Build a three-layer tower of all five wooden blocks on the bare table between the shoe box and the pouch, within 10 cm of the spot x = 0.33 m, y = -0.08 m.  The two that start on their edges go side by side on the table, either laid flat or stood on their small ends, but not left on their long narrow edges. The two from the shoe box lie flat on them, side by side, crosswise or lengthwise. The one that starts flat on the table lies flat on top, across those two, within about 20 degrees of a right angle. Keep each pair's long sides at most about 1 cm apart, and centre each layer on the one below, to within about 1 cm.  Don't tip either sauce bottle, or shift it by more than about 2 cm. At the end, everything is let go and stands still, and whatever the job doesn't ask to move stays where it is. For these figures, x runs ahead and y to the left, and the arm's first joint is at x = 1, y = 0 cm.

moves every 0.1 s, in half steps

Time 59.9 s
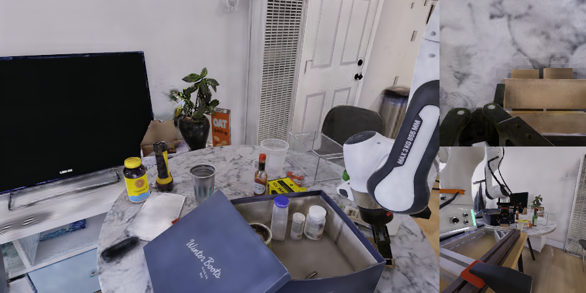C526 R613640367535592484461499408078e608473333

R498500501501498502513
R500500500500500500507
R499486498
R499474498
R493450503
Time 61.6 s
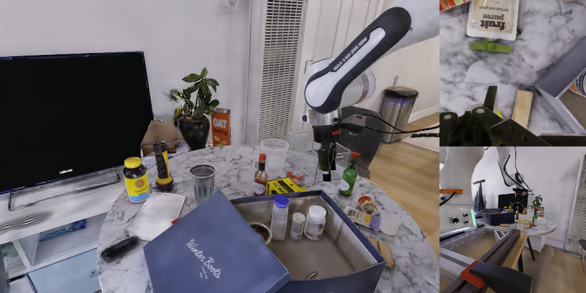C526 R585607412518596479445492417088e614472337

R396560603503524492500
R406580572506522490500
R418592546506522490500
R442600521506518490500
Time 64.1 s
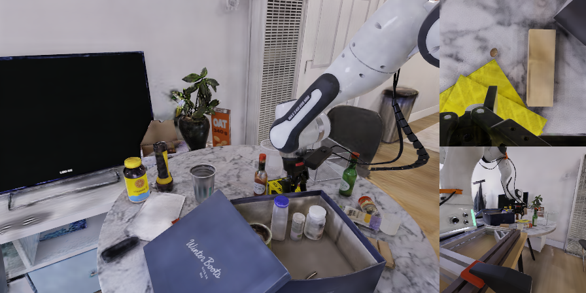C526 R569637422518597482432500427088e597496350

R505500497
R505500497
R505500497
R505500497
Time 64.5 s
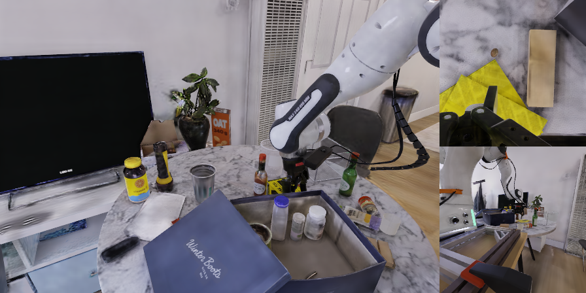C526 R569637422519597483432500426088e597496350

R504500498
R504498498
hold
hold
R502502499500502500460
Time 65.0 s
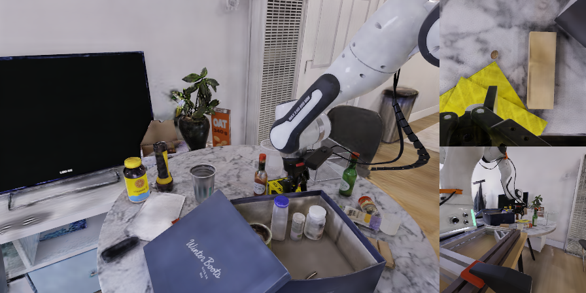C526 R570637421519597482432500426086e597496350

R502504499500502500460
R504508498500502500463
R504510498500500500474
R504512498500500500484
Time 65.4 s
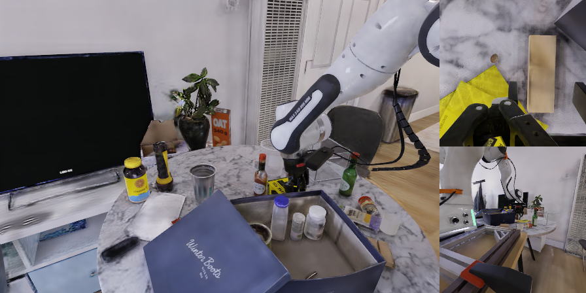C526 R570638421519596482432500427054e597496350

R502514499500500500494
R502516499
R501518502
R500520500
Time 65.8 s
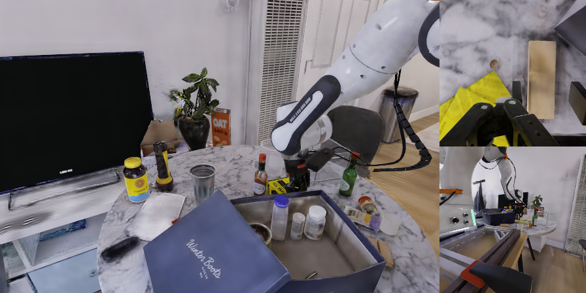C526 R571638420520596481432500427048e597496350

R500522500
R500524500
R498526501
R497524504
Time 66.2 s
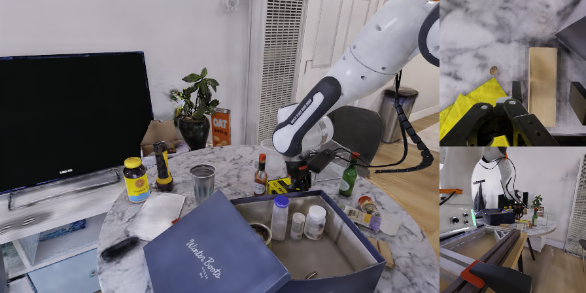C526 R573639419520596481432500427048e597496350

R494520505
R492518506
R490518507
R490518507
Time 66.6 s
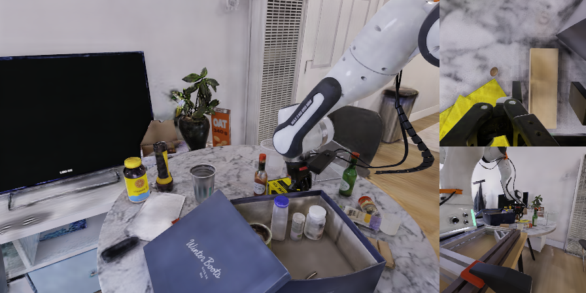C526 R573640419520596481432500427048e597496350

R492516506
R494514505
R495508504
R495502504
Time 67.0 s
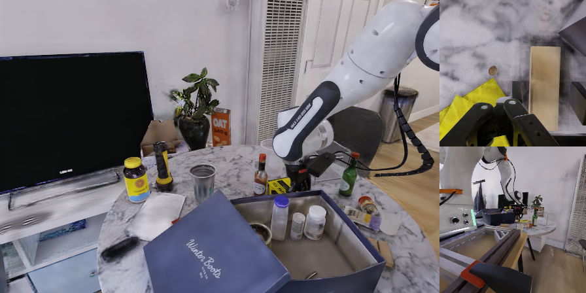C526 R572642419520596482432501427048e596497351

R495498504
R495498504
R496498502
hold
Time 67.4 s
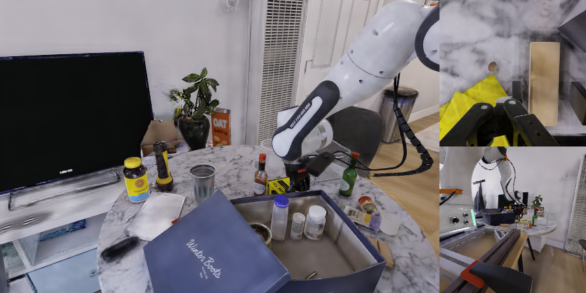C526 R572642420520597483432501427048e596497351

hold
hold
hold
hold
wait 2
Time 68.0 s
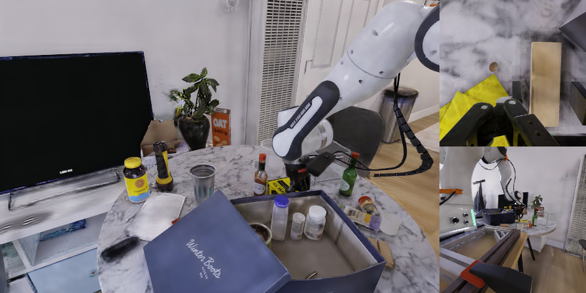C526 R572642420519597483432500427048e596498351

hold
R499498498500500500460
R500498500500500500460
R500498500500500500460
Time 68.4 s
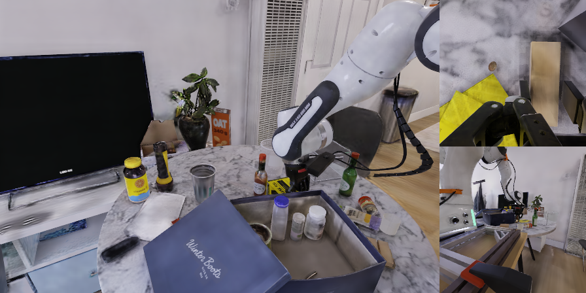C526 R572642420519597483432500427030e596498351

R500498500500500500465
R502498499500500500475
R502498499500500500476
R502498499500500500476
hold
R498486501
R496476502
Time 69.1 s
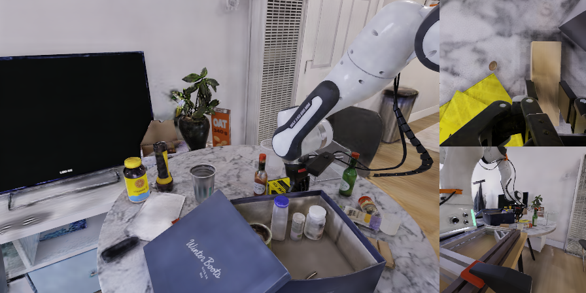C526 R571642420519597483432500427025e596497351

R494452505
R492432511
R501398515499498498490
R513372518499494498490
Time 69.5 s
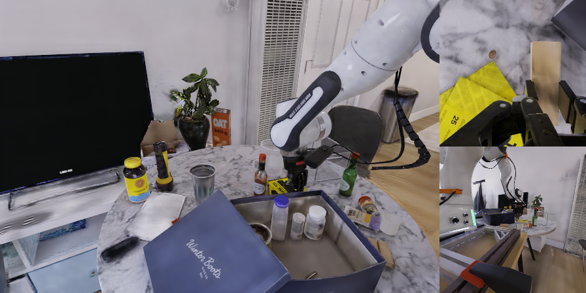C526 R569634422518597482432499427025e598494350

R540364510501490497490
R564364498501486497490
R592380469500484496490
R613398444500480496490
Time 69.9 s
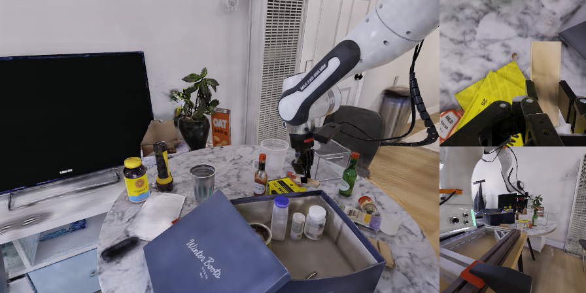C526 R576616424519597483437499423025e605483345

R620422402500478496490
R618438372500476496490
R605462345502476499490
R591480330503476501490
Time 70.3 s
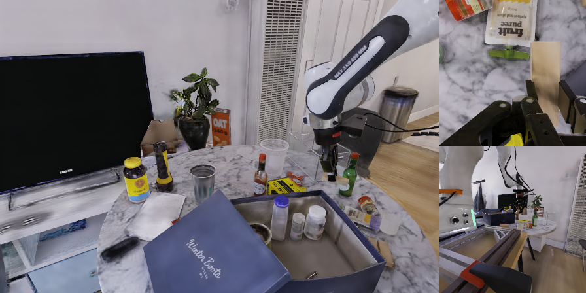C526 R592608410524595483445499417025e616471336

R578508320504476503490
R570528322504478505490
R559554332507480505490
R551570342508484507490
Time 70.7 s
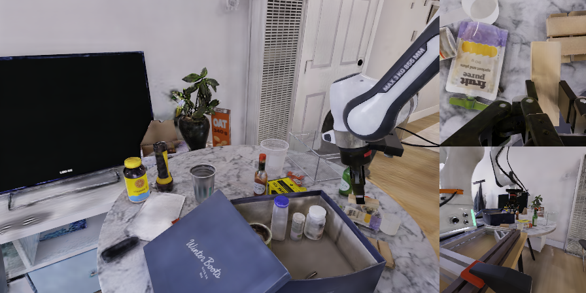C526 R602613387526595485455498411025e625463327

R537574369508486507490
R527574394507490505490
R514562427507492505490
R506556453508496503490
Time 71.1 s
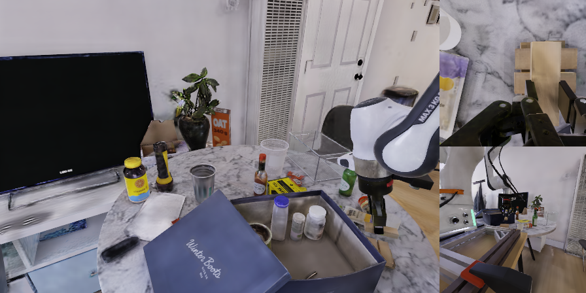C526 R607624372525596487460498408025e625463326

R502548472507498501490
R498544483507498501490
R497536488
R496530491
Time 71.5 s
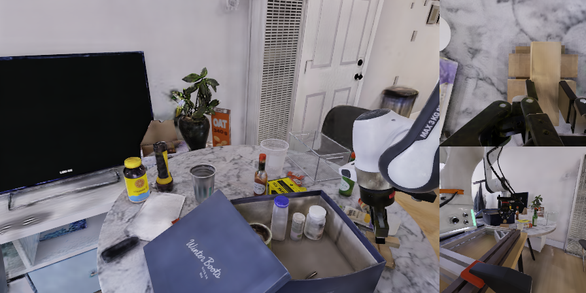C526 R608629370525596489462499408025e621465328

R497524493
R495520494
R496518495
R494516496
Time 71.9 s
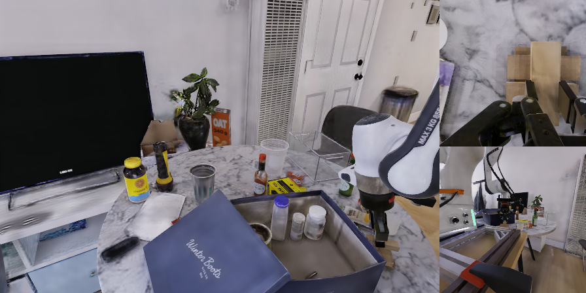C526 R608631369525596489462499407025e618466329

R496516495
R496516495
R496518495
R496518495
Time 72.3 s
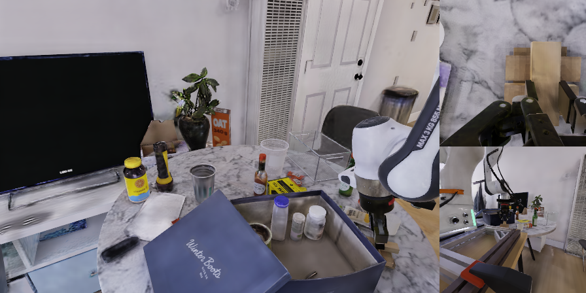C526 R608633369525596489462500407025e617467330

R496514497
R496512500
R496508500
R494506501
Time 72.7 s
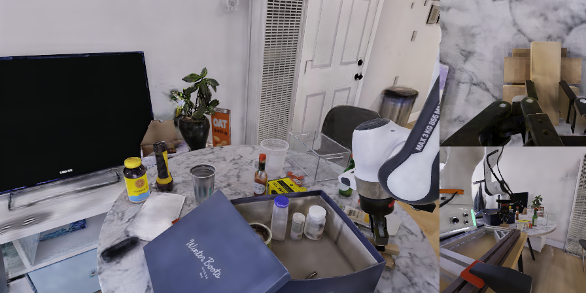C526 R608634368526596489462500407025e616468331

R494504501
R494504501
R497504499
R499504498
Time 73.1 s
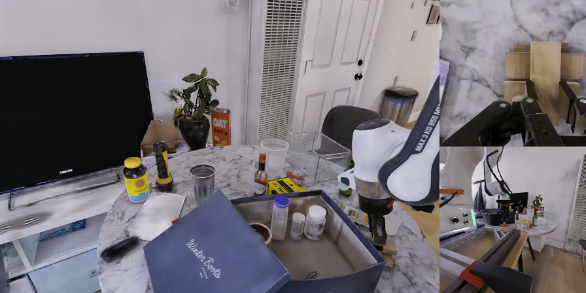C526 R607634369525596490462500408025e616468331

R500502496
R502502495
R502500495
hold
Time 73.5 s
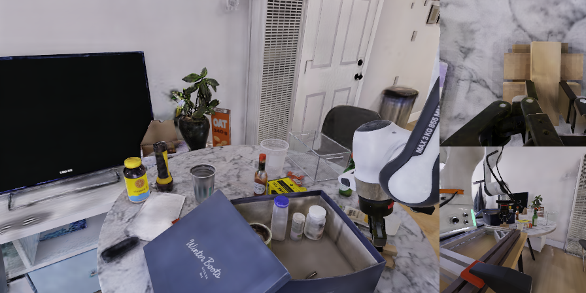C526 R607635369524597491461501408025e616468331

hold
hold
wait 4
R502498499500500500540
R502498499500500500540
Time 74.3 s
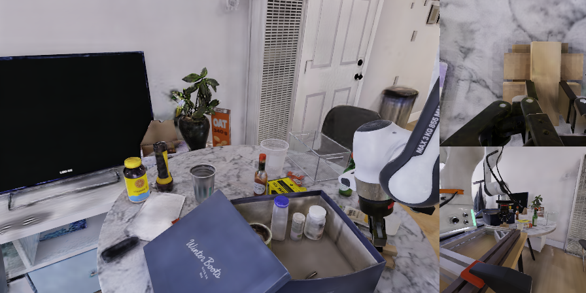C526 R607635369524597491461501408025e616468331

R502496499500500500540
R498496501500500500540
R494482505500500500540
R492468506500500500535
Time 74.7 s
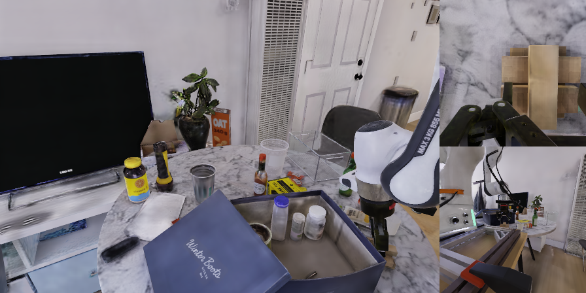C526 R607634368524597490461501408067e617467331

R490440507500500500525
R492416506499500498516
R493400503499498498506
R492392502
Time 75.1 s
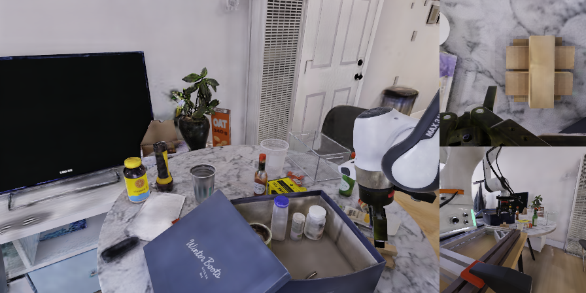C526 R605626370523597491460501408088e624463326

R495402498
R499416494
R504446494
R507468492
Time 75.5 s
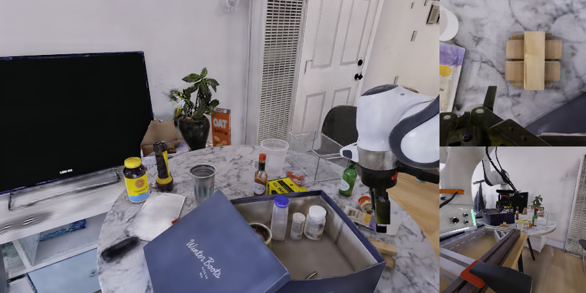C526 R604615370522597491460500408088e634459319

R510486493497498495500
R512492497498498492500
R511494499498498492500
R509494500499498494500
